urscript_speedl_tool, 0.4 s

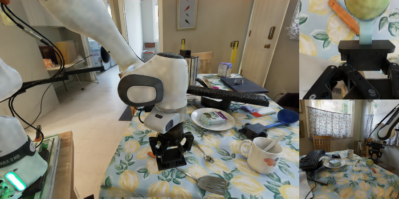R 51 403 361, 1 100 -1, 99 -1 11, 58. Camera 482, -2 43 90, 100 6 0

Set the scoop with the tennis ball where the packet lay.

speedl(in_tool([0.001, -0.001, 0.005, 0.00, 0.00, 0.00]), a=5)
rq_move(205)
